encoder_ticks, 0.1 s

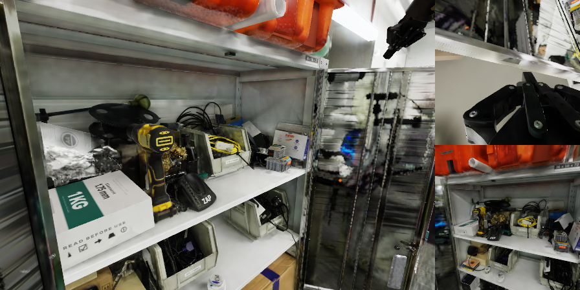R joints -15 5 -28 -75 22 115 -29, 569 -415 751, 60 -18 -78, 29 96 1, 2. Camera 167 442 603, 86 -46 -21, -47 -88 1
1873,2107,1729,1194,2295,3362,1714,2

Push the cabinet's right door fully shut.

1827,2233,1718,1345,2331,3292,1730,2
